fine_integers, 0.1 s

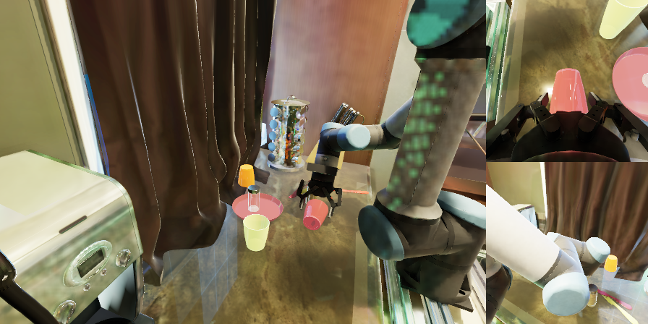R 314 -91 40, 0 44 -90, 100 0 0, 85. Camera 213 622 504, 44 -81 -39, -88 -48 1
31445,-9075,3982,-19633,-19666,-4560,8482

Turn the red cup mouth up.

31467,-9296,3822,-19633,-19688,-4564,8100
